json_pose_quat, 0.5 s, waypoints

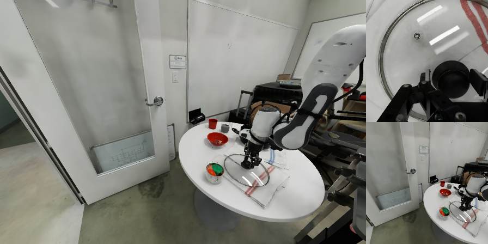R 522 114 52, 1 0 -100, -79 61 -1, 58. Camera 345 728 577, 72 -53 -45, -59 -81 1
{"arm": {"position": [0.522, 0.114, 0.052], "rotation": [0.002, -0.439, 0.898, -0.002], "gripper": 0.058}}

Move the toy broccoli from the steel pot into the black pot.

{"arm": {"position": [0.526, 0.136, 0.132], "rotation": [0.002, -0.502, 0.865, 0.000], "gripper": 0.057}}
